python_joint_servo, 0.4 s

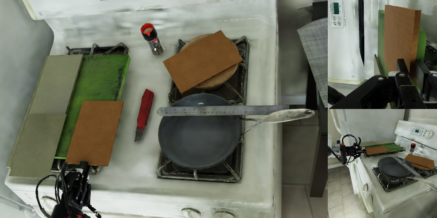R joints 31 7 17 -153 -116 104 70, 479 214 63, 97 -23 -12, -12 2 -99, 16. Camera 109 -230 901, 50 22 -84, -5 -96 -28
arm.servo_j([0.538, 0.128, 0.294, -2.664, -2.024, 1.819, 1.213])
arm.gripper.move(0.016)

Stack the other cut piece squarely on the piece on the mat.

arm.servo_j([0.539, 0.187, 0.290, -2.656, -2.070, 1.730, 1.259])
